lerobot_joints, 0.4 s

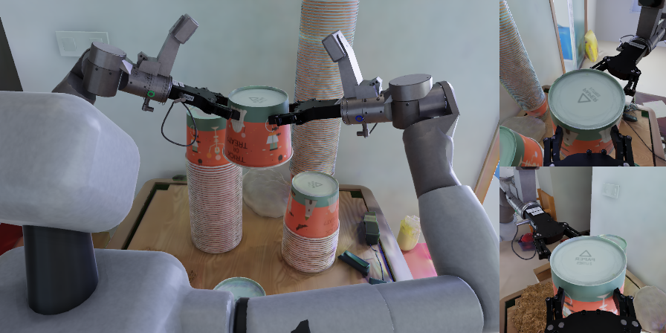R joints 88 77 -52 -89 69 43 63, 449 -253 519, 43 85 -29, 89 -45 -1, 70. L joints -89 14 46 -87 -82 66 -4, 459 -147 524, 29 -88 -38, -95 -32 0, 70. Camera -281 -222 810, 86 4 -50, 5 -100 1
{"right_j1.pos": 87.6, "right_j2.pos": 76.5, "right_j3.pos": -52.0, "right_j4.pos": -89.1, "right_j5.pos": 68.8, "right_j6.pos": 42.7, "right_j7.pos": 63.3, "right_grip.pos": 100, "left_j1.pos": -89.1, "left_j2.pos": 13.9, "left_j3.pos": 46.2, "left_j4.pos": -86.5, "left_j5.pos": -82.1, "left_j6.pos": 66.1, "left_j7.pos": -4.0, "left_grip.pos": 100}

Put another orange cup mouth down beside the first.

{"right_j1.pos": 81.6, "right_j2.pos": 87.9, "right_j3.pos": -53.6, "right_j4.pos": -95.7, "right_j5.pos": 74.2, "right_j6.pos": 34.8, "right_j7.pos": 63.1, "right_grip.pos": 100, "left_j1.pos": -89.6, "left_j2.pos": 13.4, "left_j3.pos": 52.8, "left_j4.pos": -90.4, "left_j5.pos": -90.5, "left_j6.pos": 63.0, "left_j7.pos": 3.5, "left_grip.pos": 100}
